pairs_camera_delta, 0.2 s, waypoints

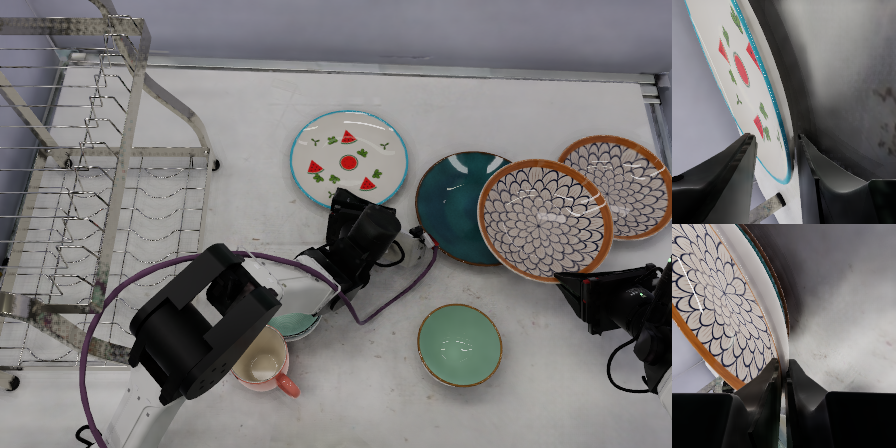R 335 81 860, -12 -32 94, 13 93 33, 4. L 13 -36 1000, 15 -53 83, -12 83 55, 30. Camera 908, 1 -43 -90

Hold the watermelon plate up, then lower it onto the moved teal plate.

R: position x=+50 y=+95 z=-34 rotation rx=-0.9 ry=+2.0 rz=+3.8 grip=-4 | L: position x=-2 y=+10 z=+6 rotation rx=-0.8 ry=+0.3 rz=-0.1 grip=-30
